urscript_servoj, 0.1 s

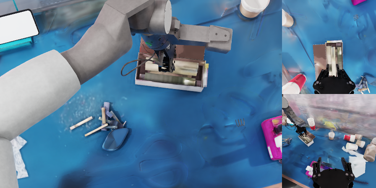R joints -53 30 79 -127 33 42 66, 265 -438 262, 76 32 -57, 38 -93 -1, 70. L joints -86 3 101 -64 -29 35 -63, 443 -89 82, -8 -24 -97, -95 31 0, 24. Camera 164 36 973, 23 -4 -97, -18 -98 0
servoj([-0.9330, 0.5314, 1.3867, -2.2203, 0.5844, 0.7344, 1.1591]) # right
rq_move(0) # right
servoj([-1.4964, 0.0608, 1.7705, -1.1157, -0.4979, 0.6097, -1.0978]) # left
rq_move(169) # left

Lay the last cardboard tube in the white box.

servoj([-1.5252, 0.0700, 1.7589, -1.1335, -0.5067, 0.6254, -1.1187]) # left
rq_move(173) # left
